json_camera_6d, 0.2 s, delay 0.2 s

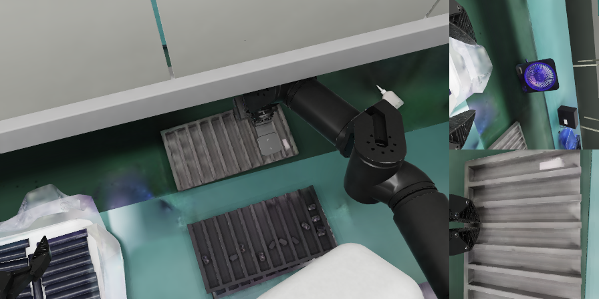R 55 -97 1182, -8 7 99, -95 29 -9, 4. L -412 169 885, 7 -61 79, 100 9 -3, 92. Camera 1128, 0 -30 -95
{"right": {"position": [0.055, -0.097, 1.182], "rotation": [0.296, 0.954, -0.043, -0.952, 0.292, -0.093], "gripper": 0.004}, "left": {"position": [-0.412, 0.169, 0.885], "rotation": [0.050, -0.790, -0.611, 0.996, 0.085, -0.029], "gripper": 0.092}}

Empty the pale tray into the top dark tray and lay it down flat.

{"right": {"position": [0.056, -0.097, 1.187], "rotation": [0.295, 0.955, -0.036, -0.952, 0.291, -0.093], "gripper": 0.000}, "left": {"position": [-0.412, 0.169, 0.885], "rotation": [0.050, -0.790, -0.611, 0.996, 0.085, -0.029], "gripper": 0.092}}
